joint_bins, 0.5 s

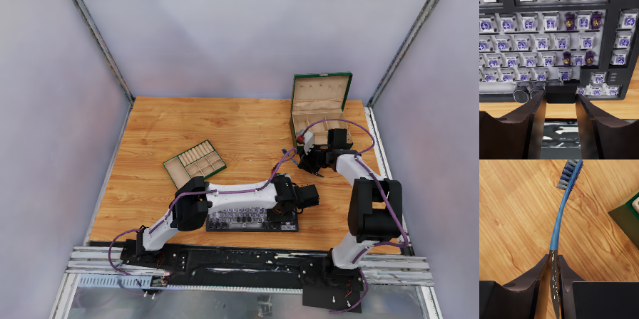R joints 3 99 60 -20 -39 -45, 379 -195 66, 36 65 -66, 87 -50 -2, 8. L joints -72 129 113 -69 -16 -76, 158 -118 61, 28 2 -96, 9 -100 1, 30. Camera -146 -47 954, 50 9 -86, 13 -99 -3

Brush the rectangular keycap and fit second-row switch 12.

127 134 119 139 130 122 0 128 128 129 128 127 129 0
